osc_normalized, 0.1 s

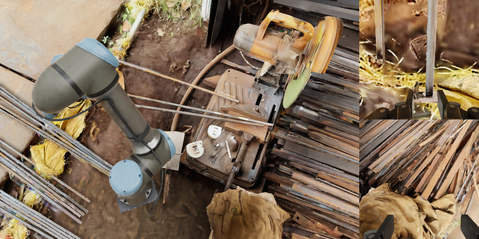R 375 -276 598, 47 0 -88, 2 -100 1, 88. L -120 747 104, 0 0 -100, -52 -85 0, 34. Camera 112 -20 1420, 12 35 -93, 94 -34 0

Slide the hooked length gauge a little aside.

[0.000, 0.000, 0.000, 0.000, 0.000, 0.000, -1.00, 0.000, 0.000, 0.000, 0.000, 0.000, 0.000, -0.29]
